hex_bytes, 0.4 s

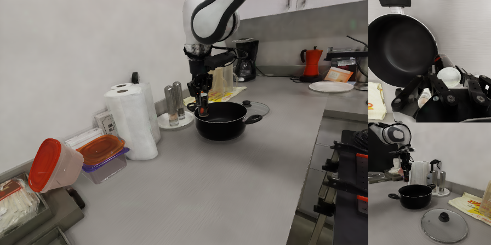R 43 242 669, 1 100 2, -65 2 -76, 41. Camera 437, -5 44 90, 99 12 0

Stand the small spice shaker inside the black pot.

74753480A7FF80C800FE1
